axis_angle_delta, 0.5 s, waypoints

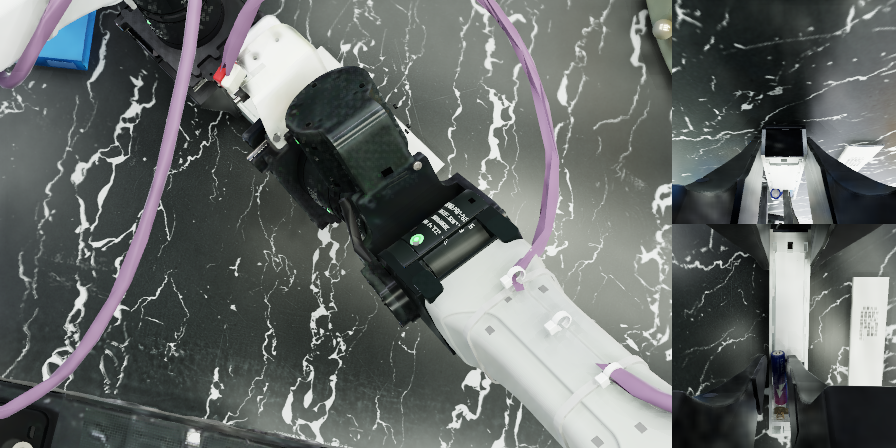R 289 53 39, 37 59 -72, 85 -53 0, 17. L 340 120 15, -7 -11 -99, 84 -54 0, 28. Camera 143 -9 767, 13 3 -99, 22 -98 0

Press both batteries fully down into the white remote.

right position: 0.5 0.5 0.4; rotation: 0.70 -0.71 0.00 1.4; gripper: 1.8
left position: -0.4 0.7 -1.6; rotation: 0.88 0.48 0.00 2.9; gripper: 1.8
